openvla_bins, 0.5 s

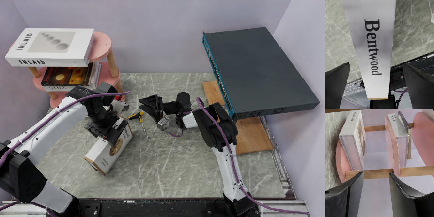R -93 -15 870, -99 10 -12, 3 -62 -78, 39. L -225 118 756, 7 50 86, 87 40 -30, 84. Camera 844, -1 -57 -82

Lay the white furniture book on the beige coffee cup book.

128 128 128 128 128 128 115 126 134 130 124 127 129 221
